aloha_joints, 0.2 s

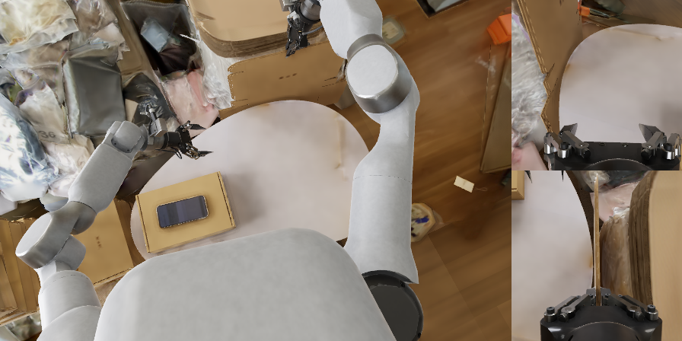R joints -151 -68 81 24 48 9 -74, 677 -276 293, 1 23 -97, 100 3 2, 6. L joints 17 -64 36 -52 -22 0 53, 533 23 96, 7 -74 -67, -99 -10 2, 88. Camera 103 -52 1196, 25 -6 -97, -21 -98 0
[0.302, -1.110, 0.633, -0.909, -0.381, -0.006, 0.917, 1.00, -2.642, -1.191, 1.415, 0.410, 0.837, 0.154, -1.300, 0.07]

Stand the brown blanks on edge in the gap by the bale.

[0.302, -1.110, 0.633, -0.909, -0.381, -0.006, 0.917, 1.00, -2.662, -1.199, 1.415, 0.390, 0.837, 0.161, -1.295, 0.00]
